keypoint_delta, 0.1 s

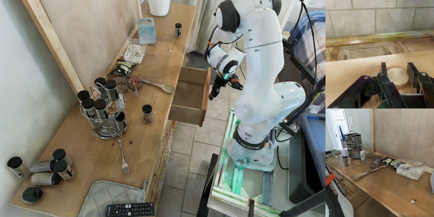R 316 971 915, -29 95 -12, -22 -19 -96, 35. Camera 1074, 0 77 64, 100 0 0

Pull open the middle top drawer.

R504500497517506517509501482
